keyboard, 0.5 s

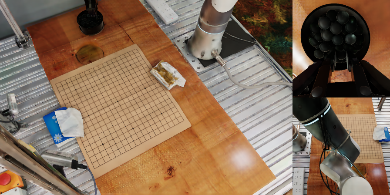R -234 923 933, 2 100 0, -5 0 100, 19. Camera 991, 2 89 46, 100 -2 0

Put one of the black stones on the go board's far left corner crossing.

> d17 r28 s103 e4 x19
